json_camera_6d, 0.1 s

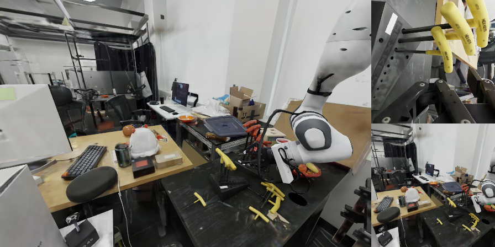R 274 169 649, -74 27 61, -28 -96 8, 34. Camera 569, 1 -93 -36
{"arm": {"position": [0.274, 0.169, 0.649], "rotation": [-0.603, 0.117, -0.789, -0.285, -0.956, 0.076], "gripper": 0.034}}

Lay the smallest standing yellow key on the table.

{"arm": {"position": [0.270, 0.170, 0.659], "rotation": [-0.615, 0.122, -0.779, -0.270, -0.961, 0.062], "gripper": 0.035}}
